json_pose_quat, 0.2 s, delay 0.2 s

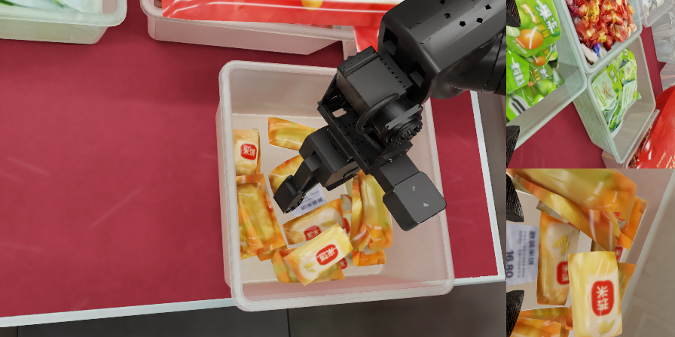R 255 -126 22, -27 -11 -96, -40 92 1, 68. L 271 541 223, 70 -44 -57, -52 -85 1, 92. Camera 157 198 699, 19 -33 -92, -7 -94 33
{"right": {"position": [0.255, -0.126, 0.022], "rotation": [0.147, 0.204, -0.967, 0.027], "gripper": 0.068}, "left": {"position": [0.271, 0.541, 0.223], "rotation": [0.130, 0.853, -0.239, 0.446], "gripper": 0.092}}

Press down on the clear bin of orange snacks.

{"right": {"position": [0.256, -0.127, 0.010], "rotation": [0.151, 0.204, -0.967, 0.028], "gripper": 0.073}}
